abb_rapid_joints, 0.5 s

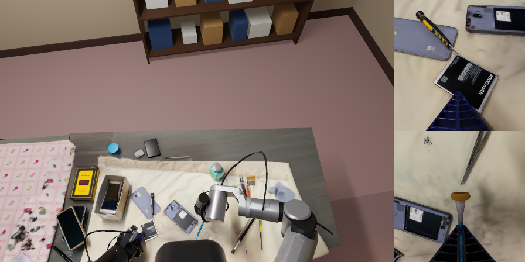R joints -66 -47 73 -107 -63 72 13, 327 -83 72, 12 10 -99, -44 -89 -14, 5. L joints 18 52 -27 -114 38 15 100, 279 200 15, 62 -46 -64, -60 -80 0, 0. Camera 65 -45 1320, 48 -2 -88, -5 -100 -1
T_ROB_R: MoveAbsJ [-65.8,-47.3,72.7,-107.4,-63.3,71.6,13.3], vmax, fine, tool0;
T_ROB_R: g_MoveTo 5.4;
T_ROB_L: MoveAbsJ [17.8,52.0,-27.0,-113.6,38.0,15.1,100.1], vmax, fine, tool0;
T_ROB_L: g_MoveTo 0.0;

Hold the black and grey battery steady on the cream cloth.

T_ROB_R: MoveAbsJ [-57.7,-57.2,70.1,-110.6,-67.1,70.3,7.4], vmax, fine, tool0;
T_ROB_R: g_MoveTo 0.0;
